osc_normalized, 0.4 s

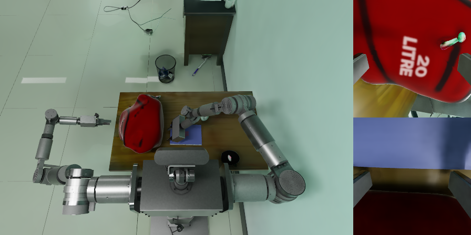R 432 67 19, 2 55 -83, -100 3 0, 70. L 458 437 156, 12 -93 -36, -27 -38 88, 80. Camera -155 16 1344, 48 0 -88, -1 -100 0

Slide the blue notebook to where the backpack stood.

[-0.008, -0.054, -0.001, -0.019, 0.011, -0.009, -0.76, 0.000, 0.000, 0.000, 0.000, 0.000, 0.000, -1.00]
